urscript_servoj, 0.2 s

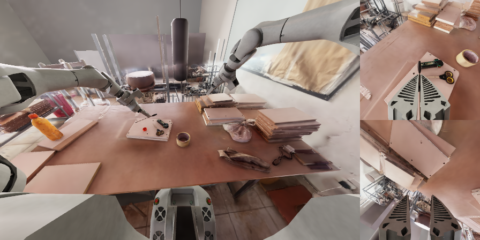R joints 50 -38 -125 -78 -86 46 -3, 628 -214 259, 61 11 -78, -56 76 -33, 74. L joints -25 59 107 -75 -56 32 -49, 509 265 111, 28 -45 -85, -83 -56 3, 2. Base. Camera -107 25 566, 78 0 -63, 0 -100 0
servoj([0.8693, -0.6660, -2.1781, -1.3675, -1.5083, 0.7947, -0.0528]) # right
rq_move(98) # right
servoj([-0.4295, 1.0341, 1.8688, -1.3127, -0.9776, 0.5572, -0.8614]) # left
rq_move(250) # left
set_base([0.000, 0.000, 0.0000])

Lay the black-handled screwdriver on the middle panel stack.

rq_move(95) # right
servoj([-0.3926, 1.0367, 1.8684, -1.2255, -0.9344, 0.4575, -0.9130]) # left
rq_move(255) # left
set_base([0.000, 0.000, -0.0003])
